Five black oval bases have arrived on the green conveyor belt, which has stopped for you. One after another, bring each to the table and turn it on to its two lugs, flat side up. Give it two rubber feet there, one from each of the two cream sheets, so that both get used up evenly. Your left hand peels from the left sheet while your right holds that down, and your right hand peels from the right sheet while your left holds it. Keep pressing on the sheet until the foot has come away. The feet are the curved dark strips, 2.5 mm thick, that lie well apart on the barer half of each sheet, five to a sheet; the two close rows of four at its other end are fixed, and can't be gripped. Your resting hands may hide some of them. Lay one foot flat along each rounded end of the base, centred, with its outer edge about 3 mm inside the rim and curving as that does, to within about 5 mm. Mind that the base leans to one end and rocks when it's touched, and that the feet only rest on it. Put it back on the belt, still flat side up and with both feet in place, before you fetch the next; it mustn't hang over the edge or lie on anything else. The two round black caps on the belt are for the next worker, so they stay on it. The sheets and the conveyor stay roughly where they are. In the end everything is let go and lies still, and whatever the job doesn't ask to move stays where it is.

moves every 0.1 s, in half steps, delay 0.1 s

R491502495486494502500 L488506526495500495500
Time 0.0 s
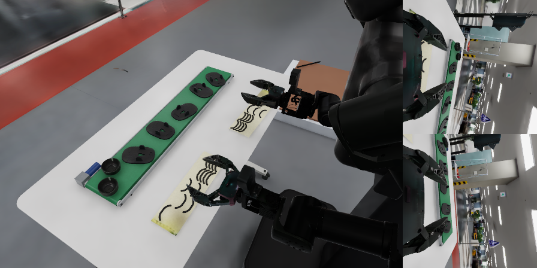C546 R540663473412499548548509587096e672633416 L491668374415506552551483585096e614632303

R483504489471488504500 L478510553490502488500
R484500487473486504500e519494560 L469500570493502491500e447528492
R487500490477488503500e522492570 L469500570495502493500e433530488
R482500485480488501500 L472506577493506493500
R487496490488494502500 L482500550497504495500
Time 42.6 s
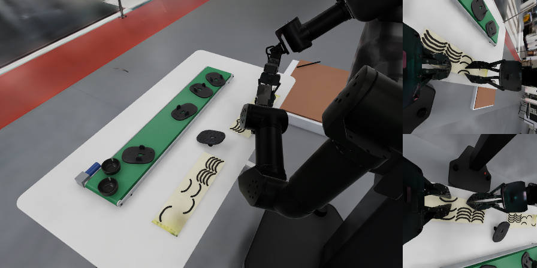C546 R569699473483588456407501537019e649588498 L561699460517569570597501476000e548642334

R500508500498500500490 L501506494
R500504498498500500490 L501506494
R502502498500500500490 L501506494e484494500
R505504497500500498495 L499506494e482492499
R505504497500500498492 L499506496
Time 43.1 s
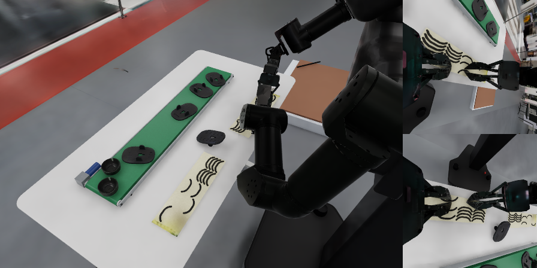C546 R569700474483588456407500537007e648589498 L561699460517569570597500477000e547641334

R505504497500500498495 L499506496
R505500497 L499506496
R505494497 L499506496
R505486497 L499506496
R498478502 L499506496
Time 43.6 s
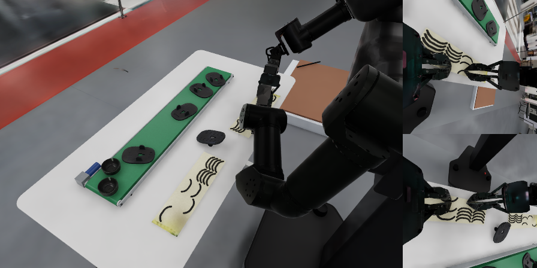C546 R570700473484588456407501537004e649588498 L561699460517570570597500476000e546641334

R493468503 L499506496e484492502
R493464503 L499506496e482492501
R493462503 L499506496
R493466503 L499506496
R494472501 L499506496
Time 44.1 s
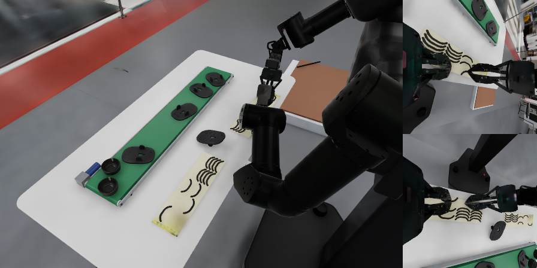C546 R570693473484588456407502537004e651585498 L561699460517569570597500476000e545640334

R494482501 L499506496
R494476501 L499492496
R496464501 L499476496
R493472503 L498478500
R493486503 L497480510e485492504
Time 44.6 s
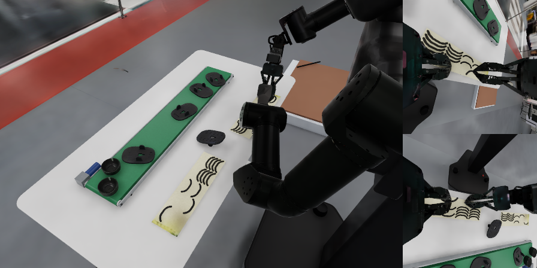C546 R570687473484588456407502537004e653582498 L562698458517571568597500476000e544640334

R496496501 L497486508e486494502
R496496501 L497488508
R496496501 L501488508
R496496501 L501488508
R498496502 L501490506
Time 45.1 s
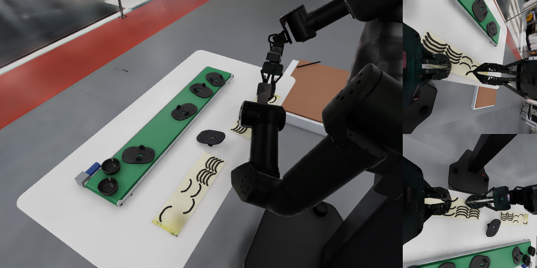C546 R570686473484588456407501537004e653582498 L561697458516571568597500477000e543639334

L501494504
hold
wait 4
R485494494498502498497 L498470498500492500500
R470488487497504495497 L495440495502484500500
R449490476496502497497 L480438483504484499500
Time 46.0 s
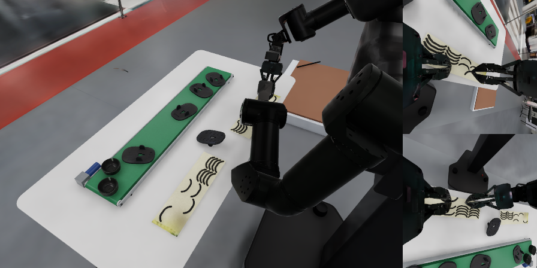C546 R569686473484589456408503538004e653582498 L560695458515571569598501479000e543639334

R439498472498502498497 L463456466502488498500
R438502472498502498497 L448470456500488500500
R436502472498502498497 L446480453502486500500
R431504473499502496497 L445492449500486500500
R428504469496502497497 L443502447500488500500
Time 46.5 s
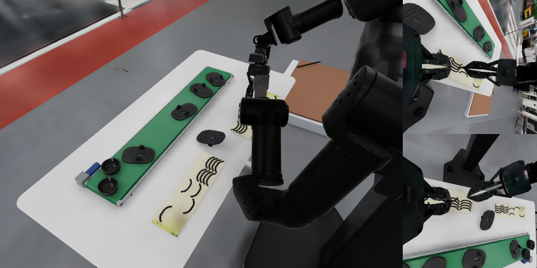C546 R554685466487588455409507541004e640589499 L550683450505569572600501492000e544640325

R452502481 L462500468500492500500
R456504483498502498497 L465502464500492498500
R443506479 L456500457500490498500
R428504467498502498497 L441502446500486500500
R454502481 L465500466500492500500
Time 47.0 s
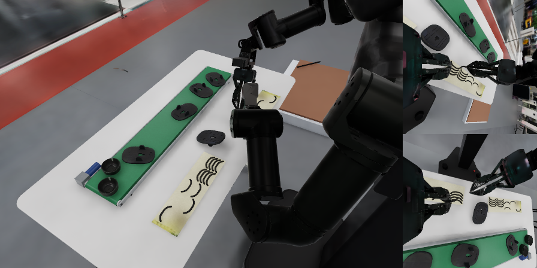C546 R539686460488587453410510542004e626596498 L539682440499568573600501500000e544639314

R454502483498502498497 L463502464500492500540
R443504479499504496497e443530479 L454500457500490500540
R428504467e431532473 L442502445500486500540
R455504477 L465500466500492498540
R458506481499502496497 L465502464500492500540
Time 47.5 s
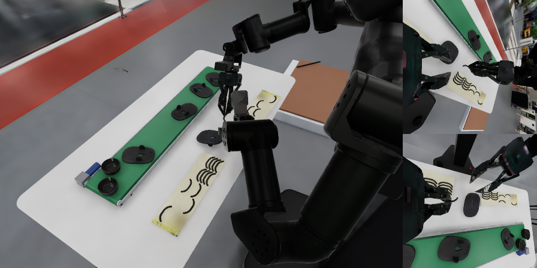C546 R526687454489587452411512544004e612602494 L528682430493568573600501509042e545636304

R442506481499504494497 L454500457500490500540
R428506469 L442502445500488500535
R458504483 L465500466500492500523
R460506484499504496497 L467502465500488500512
R446508480497506493497 L456500457502484498500
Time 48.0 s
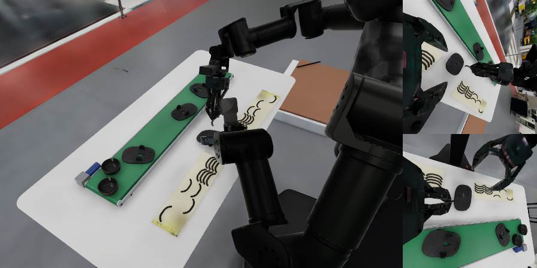C546 R514688449490587451412516545004e599604488 L518681421487567573599501517094e546633296

R457504477 L463504464500488500500
R466504487499502496497 L470504471500488500500
R463506488499504494497 L468502469500484500500
R459506479499504496497 L465502466500482500500
R466510485497504495497 L472502471500482500500
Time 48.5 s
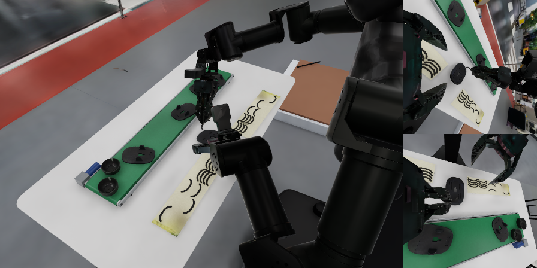C546 R503688444493586450414521548004e588605480 L509681413477566572596501529096e550632291

R477514488497504493497 L479502479502480500500
R483516491499504494497 L485502481502480498500
R491518493499504494497 L488502484502482498500
R497518495497506493497 L486502486502482500500
R500512498 L495502491500490498500
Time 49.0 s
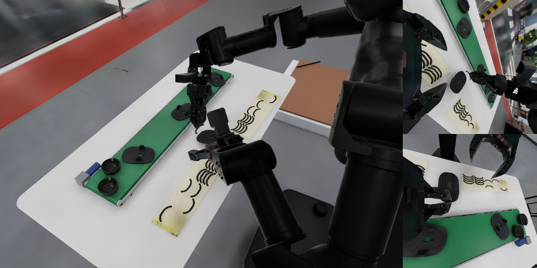C546 R498691441495585448417526550004e581606474 L503681408465565568589501545096e556634290

R503514496 L495502491500490498500
R505516495 L490500488502486500500
R505516495 L495504491502488498500
R505516497 L493502491500488498500
R505516497 L490502488500486500500
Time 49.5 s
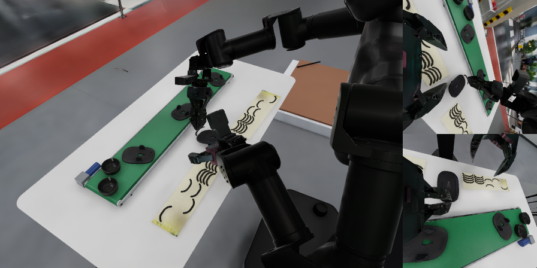C546 R499694441495585447418527551004e580607472 L501681407459564565585500553096e561636291

R505516497 L493502491500488500500
R504510499 L499504494
R502506498
R502506498 L501504496
R502506500
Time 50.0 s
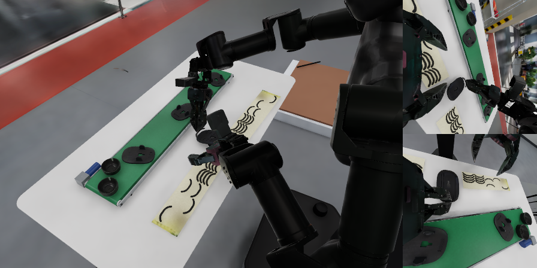C546 R499695440495585447418527551004e580608472 L500681405455564562581500559096e564638293

R502506498
R502504498
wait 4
R502502498500496500497
R505504497
R505504497500496500497
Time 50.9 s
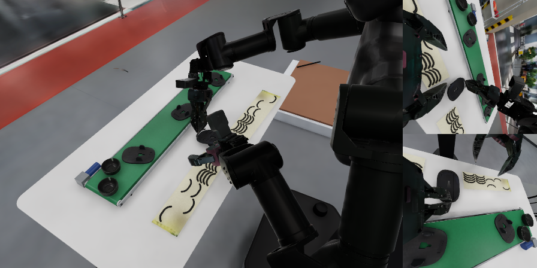C546 R500696440496585447418527550004e580608471 L500681405454564562581500559096e564638292

R505506495500494500497
R505504497
hold
hold
hold
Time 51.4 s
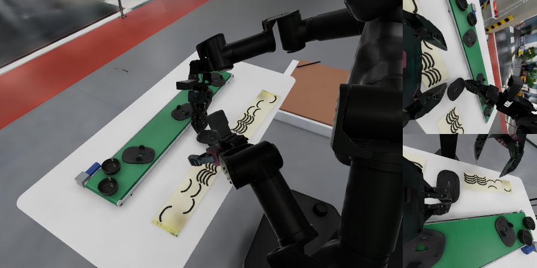C546 R500697439498585447417527548004e580608471 L500681405455564562581500559096e565638293

R502504500 L504502515500496498500
R502506500 L508506528498492498500
R502506500500500500514 L510504538498492498500
R500502498500500500513 L512504538498492498500
R501472506500500500511 L510504538498492498500
R502444512500500500505 L512504538498492498500
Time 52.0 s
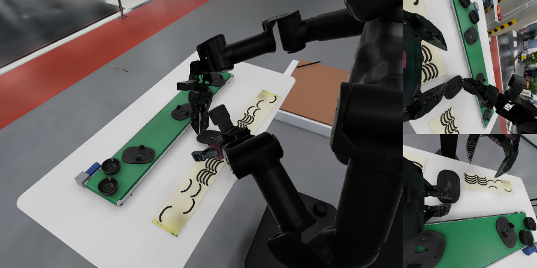C546 R501698439498585447417528548012e580608471 L501683410452566558577500564096e567642301

R518440529501506506500 L507502531500492498500
R536456540503510509500 L508502528500494498500
R554468547501512506500 L507504523498494500500
R531480521499508504500 L505500517
R533484523499508506500 L505500519500496498500e488502512
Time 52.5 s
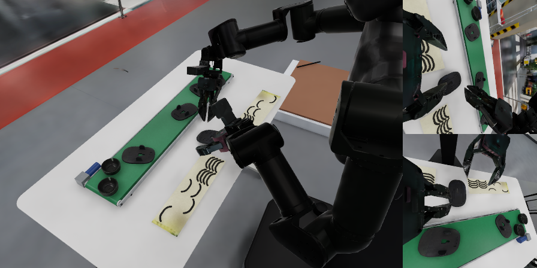C546 R508687447491585449419524554016e594605484 L504684418449568553572499569096e570645312

R544482529501512506500 L503502521498494500500e485502518
R557482549503516507500 L502502525498494500500
R554480541501516508540 L507502531498494498500
R554482543500518510540 L509504534498492498500
R547484538500520510540 L511506536498492498500e493502535
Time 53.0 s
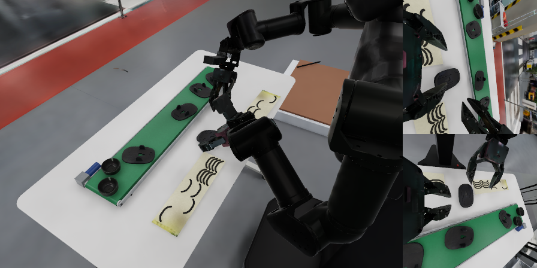C546 R519683456479585451425518564034e612603493 L505685423448570549568499574096e570646319

R542486531502522510540 L513506536498492498500e487500530
R535488524502520510540 L507504533498492500500
R529490521501520508531 L509504532498490498500
R522492516501520508518 L506504525498490498500
R520494513502520510507 L505504521500490498500e477498515
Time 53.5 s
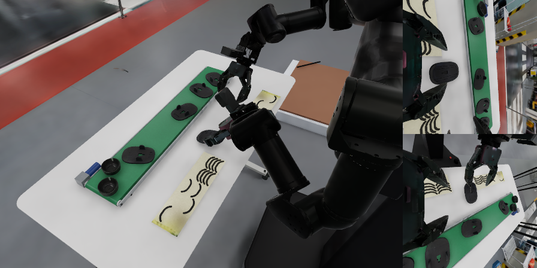C546 R528680464462583459438511578092e630600497 L508688430445572543561499579096e570647328

R519494511502520510500e553498498 L502504516498490498500e469498507
R517496511500520510500e549496495 L498508512496492499500
R515496506501520508500 L502506516498492498500
R515498508501518508500 L504506513498492498500
R510496503501512506500 L501504508e471496502
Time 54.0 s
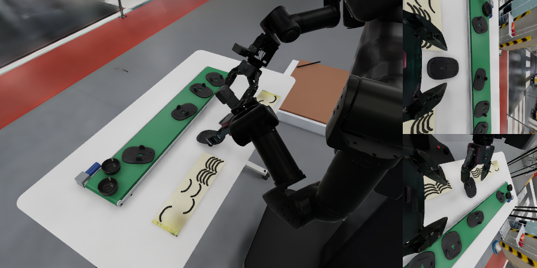C546 R531679467449580468452505587097e641598497 L509690434444574537555499584096e569647333

R513498508501514504500 L499506506500494500500e460496494
R509494507501516508500 L492510499496492501500
R509498505501512506500 L500508502
R508502499 L499502504e482498499
L496498501e481498495
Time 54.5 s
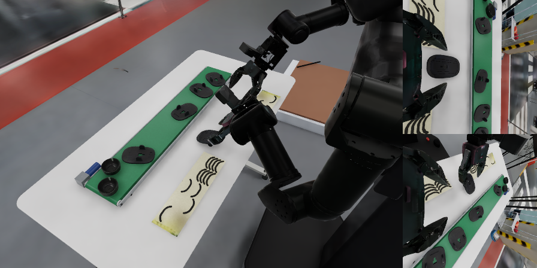C546 R533678468441577476463501593097e647595497 L510692435443576533550499587096e565646334

L494498499
hold
hold
hold
hold
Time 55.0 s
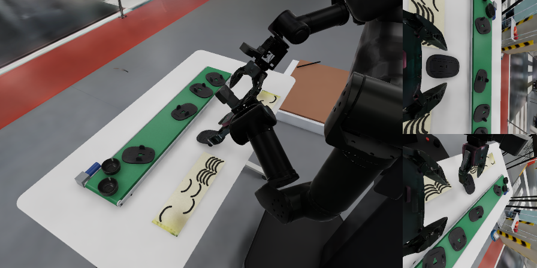C546 R533678468441577476463501593097e648595497 L509692435443575533550500587096e562646333

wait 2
L493508503
L489516506
L491518507500504500500e467494493
L495516505e459492488
L492514501
L498514502500504500500
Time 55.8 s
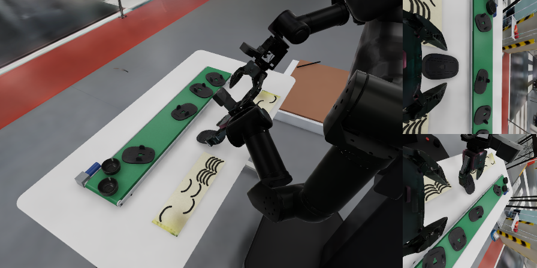C546 R533678468441577476463501593097e648595497 L507695436443575534551500586096e557645332

L502516502
L500516498e477494490
L504508501e473492492
L498508498
L504510501
